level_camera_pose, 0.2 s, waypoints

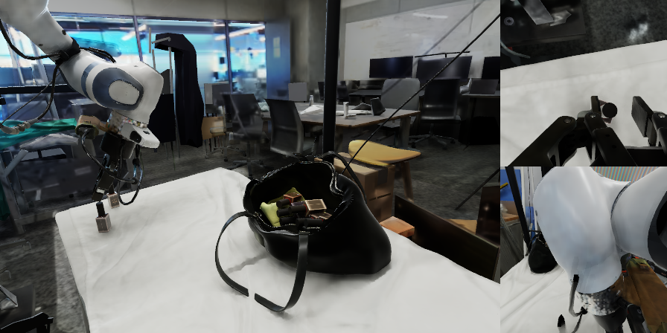R -404 289 700, -47 86 -19, -42 -3 91, 37. Camera 397, -1 32 95, 100 4 0
R399572425453586481458497591037

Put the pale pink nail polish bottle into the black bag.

R399572425454587481460499592037
